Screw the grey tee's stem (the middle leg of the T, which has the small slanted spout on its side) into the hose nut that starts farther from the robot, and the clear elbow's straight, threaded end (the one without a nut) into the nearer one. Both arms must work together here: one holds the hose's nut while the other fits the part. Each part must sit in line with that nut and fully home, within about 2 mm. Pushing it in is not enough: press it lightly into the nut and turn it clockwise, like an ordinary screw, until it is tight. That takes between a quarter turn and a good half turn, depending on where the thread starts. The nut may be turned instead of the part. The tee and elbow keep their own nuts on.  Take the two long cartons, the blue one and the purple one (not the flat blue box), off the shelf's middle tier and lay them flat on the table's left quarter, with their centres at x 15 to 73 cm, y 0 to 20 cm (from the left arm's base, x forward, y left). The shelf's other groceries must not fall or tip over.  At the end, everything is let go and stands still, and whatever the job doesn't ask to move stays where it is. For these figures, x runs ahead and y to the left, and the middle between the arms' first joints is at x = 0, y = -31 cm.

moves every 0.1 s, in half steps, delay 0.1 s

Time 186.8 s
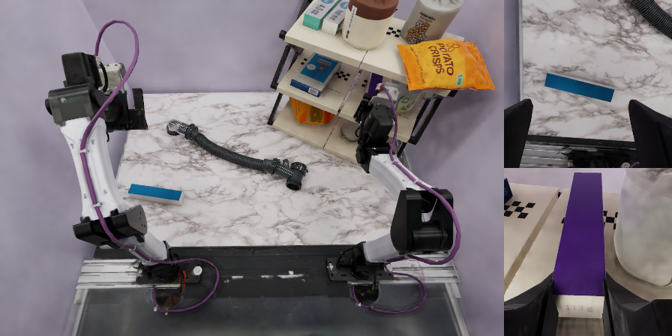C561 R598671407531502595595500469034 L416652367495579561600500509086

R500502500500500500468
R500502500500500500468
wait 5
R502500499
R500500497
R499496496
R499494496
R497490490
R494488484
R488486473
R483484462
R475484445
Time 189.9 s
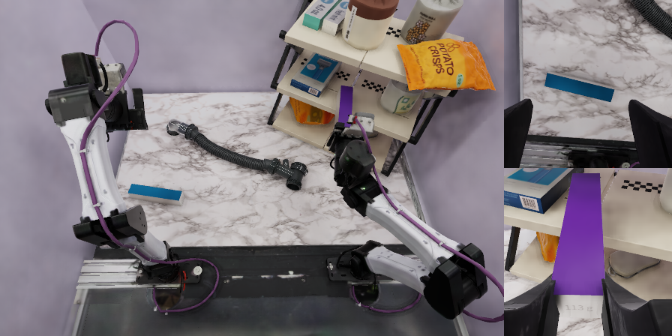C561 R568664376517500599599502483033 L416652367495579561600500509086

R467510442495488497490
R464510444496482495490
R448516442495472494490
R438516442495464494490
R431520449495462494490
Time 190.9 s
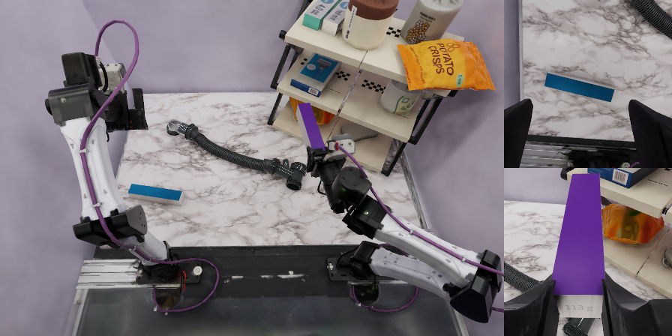C561 R545665359481501598598501519032 L416652367495579561600500509086

R415522461500466497490
R415522464500466497490
R418514464503468500490
R415512464503466503490
R412512464504466505490
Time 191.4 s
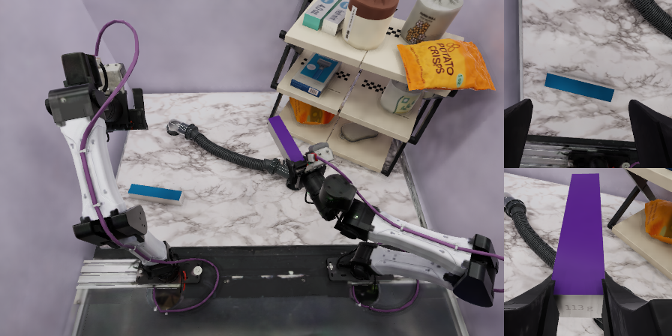C561 R529670352460504592592499540033 L416652367495579561600500509086

R414512465504466505490
R409516467504466505490
R409516467505466506490
R411514468505466506490
R409512467505464509490
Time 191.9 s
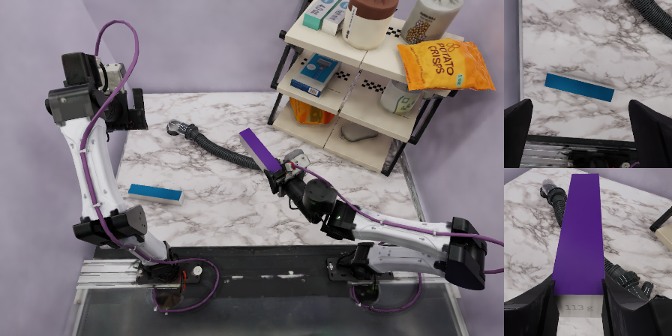C561 R512676347443506582582499557033 L416652367495579561600500509086

R408508468505464509490
R406504466506464510490
R402502464507464512490
R401492466507462515490
R399482467508464519490
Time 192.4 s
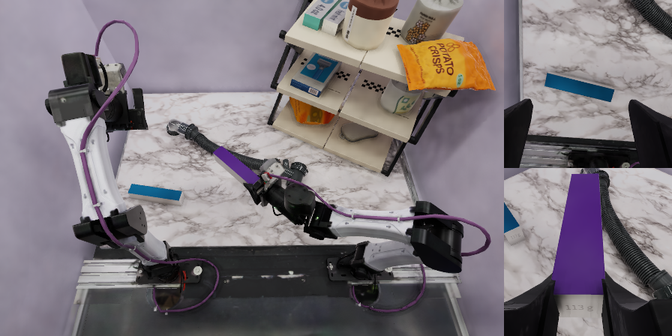C561 R497687343428511569569498572033 L416652367495579561600500509086

R421462475510472521490
R421462475511472522490
R418468474510470521490
R407478473508468519490
R421480475509472516490
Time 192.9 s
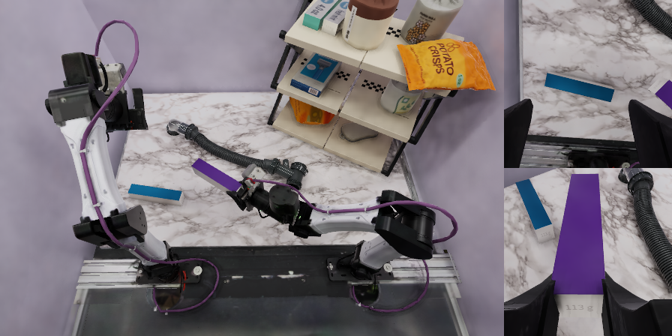C561 R483693340418511556556500583033 L416652367495579561600500509086

R422480472509472516490
R417478470510472518490
R406482469510470518490
R423478471510474518490
R426484471509476516490
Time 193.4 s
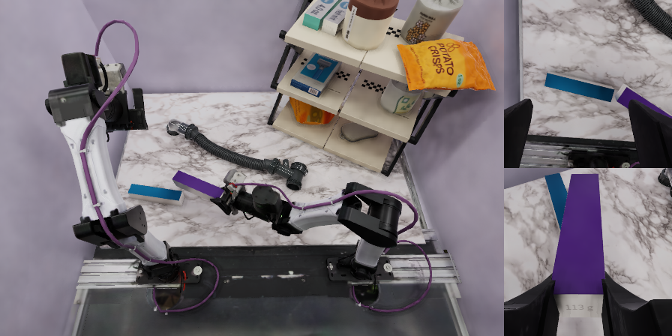C561 R469701337410511542543502590033 L416652367495579561600500509086

R424484472509476516490
R410488474510476518490
R430482475509480516490
R433490473509482514490
R430492473509484514490
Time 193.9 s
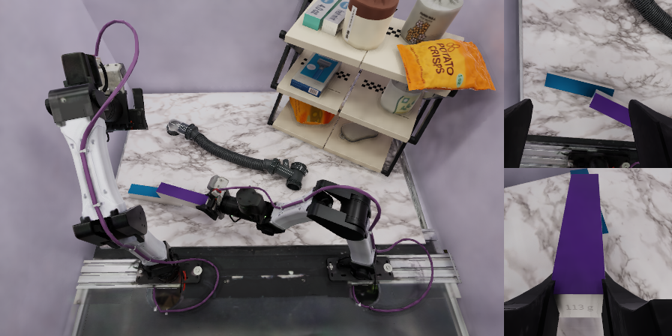C561 R457709334406511531532503595033 L416652367495579561600500509086

R416494474509484516490
R413508471509484514490
R416514469507484512490
R419520469506484508490
R426532468504484505490
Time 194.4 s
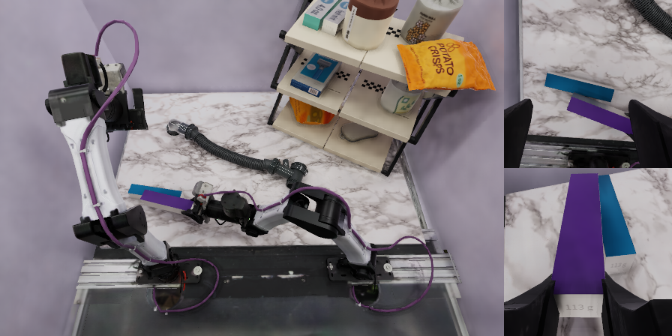C561 R443714332403506524524503597033 L416652367495579561600500509086

R435538469504484502490
R444528474505486503490
R458504478504490505490
R468494480505492506490
R472492482505494506490
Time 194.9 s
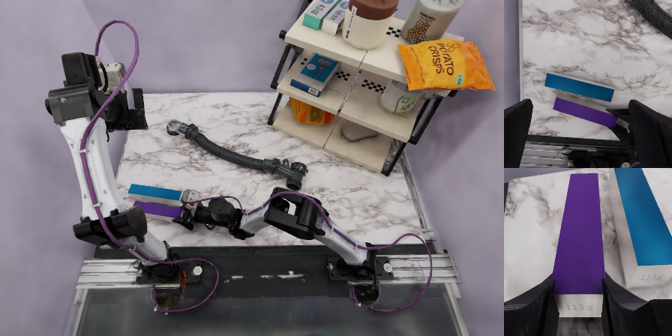C561 R434725330402507518518503598033 L416652367495579561600500509086

R475498482505494506490
R477502482505494506490
R485504482505494503490
R487508482504496502490
R489510481504496502490
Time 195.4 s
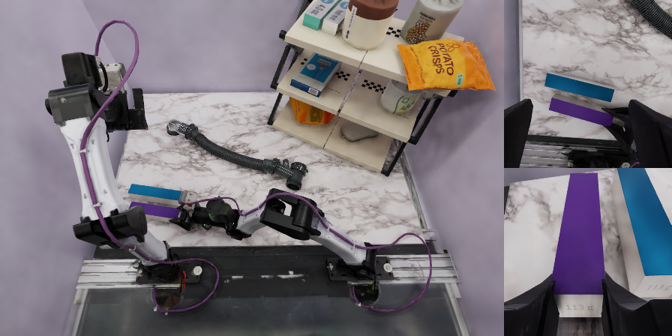C561 R431727330402505517517503599033 L416652367495579561600500509086

R492512481
R492514481
R493516482
R493514482
R495512481502496496490
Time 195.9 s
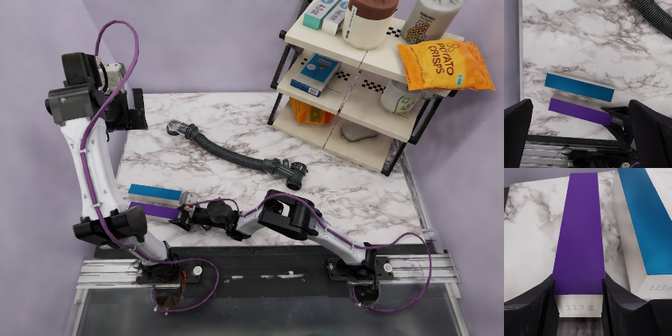C561 R431728330401502517517502599033 L416652367495579561600500509086

R495512481502496496490
R495512481502496496490
R495512481502496496490
R495512481502496496490
R496512483502496496490
R496510485500496494490
R497508490500498494539
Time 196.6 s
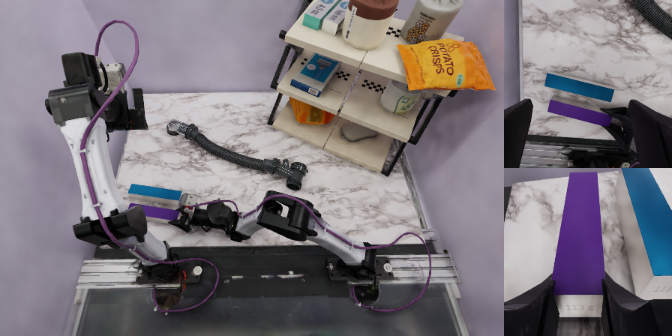C561 R430728329401502516516501599033 L416652367495579561600500509086

R499508496499500496539
R503506500500500497535
R502500506
R502498509
R502498509
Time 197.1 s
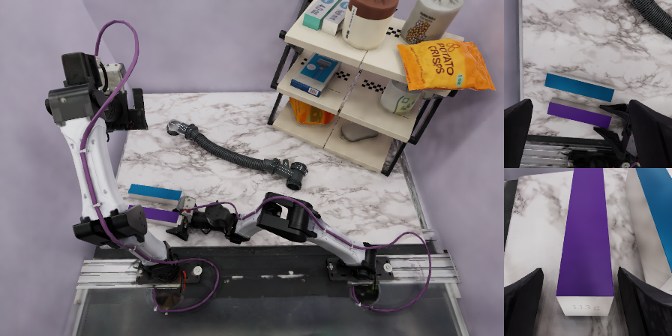C561 R430729326401504514514501599070 L416652367495579561600500509086

R502498509
R502498509
R502498509
R502498509
R501498507
R501498504
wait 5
R507492499
R517488499
R540476495
R562464493
R577426493499502498500
R583396493497504497500
R580366493498508494500
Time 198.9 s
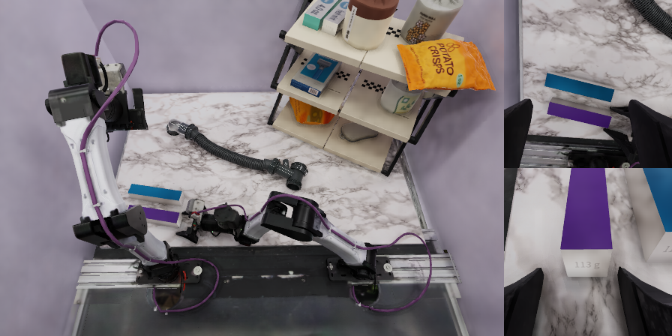C561 R440730325401509515515501599070 L416652367495579561600500509086

R579356491498512488500
R573374491496514483500
R574404495494516474500
R563452497493514470500
R555492493491512468500
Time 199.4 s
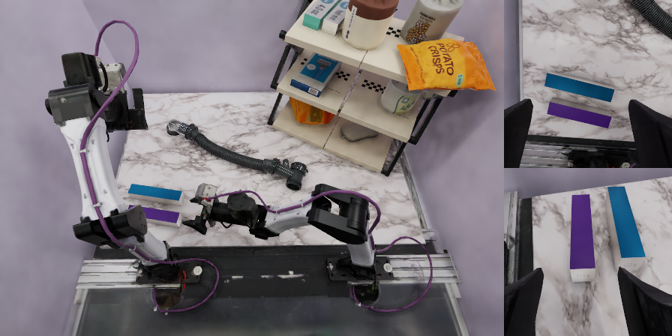C561 R451701325402509520520501598070 L416652367495579561600500509086

R542522491492508472500
R531532490494504477500
R524522488496502485500
R519510489497502490500
R517502489498502494500
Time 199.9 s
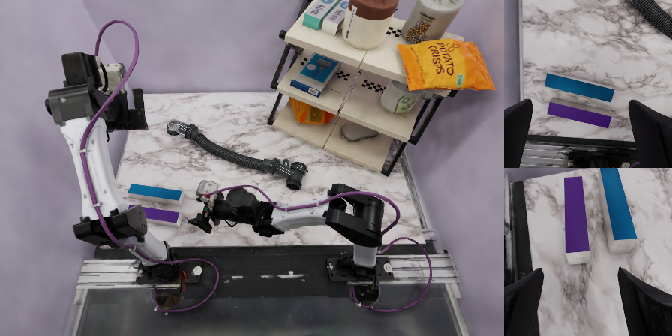C561 R455702325405520523524501597070 L416652367495579561600500509086

R515498490
R512494490
R508490491
R503492495
hold
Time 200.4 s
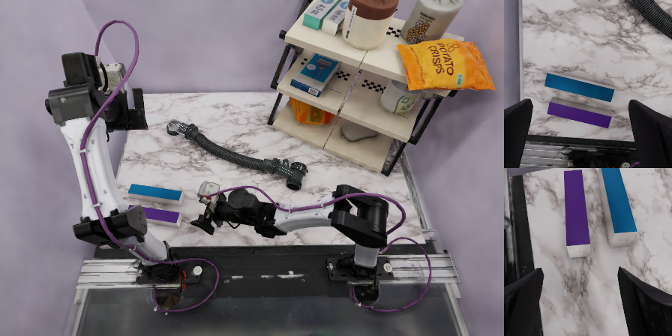C561 R457701324405522524524501597070 L416652367495579561600500509086

R500504500
R500504500
R499504498
hold
hold
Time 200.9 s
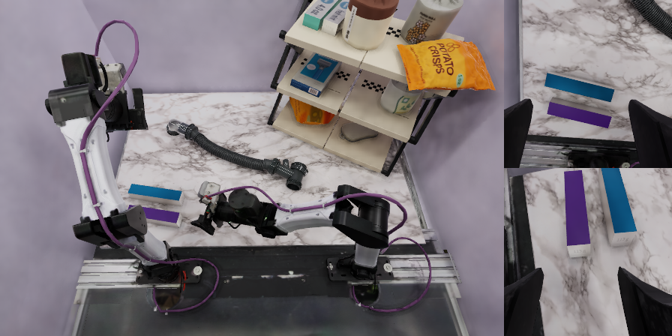C561 R457701324405522524524501597070 L416652367495579561600500509086

hold
hold
hold
hold
hold
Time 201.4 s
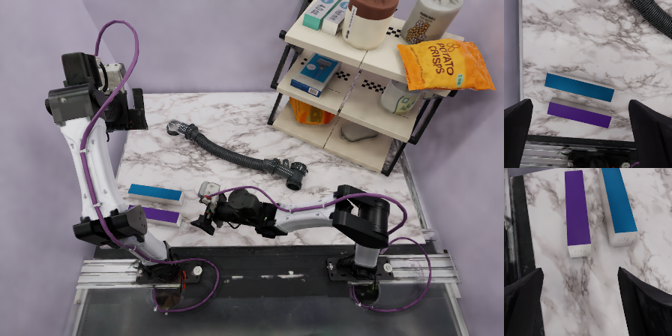C561 R457701324405522524524501597070 L416652367495579561600500509086

hold
hold
hold
hold
hold
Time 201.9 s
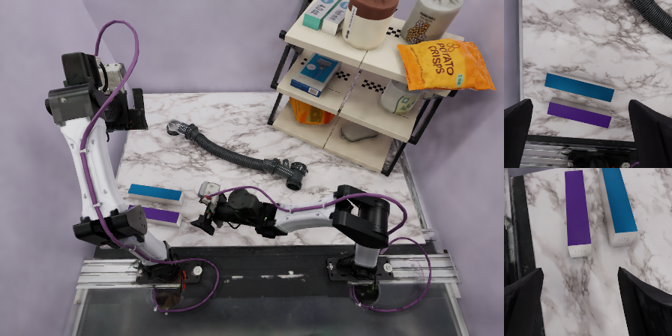C561 R457701324405522524524501597070 L416652367495579561600500509086

done
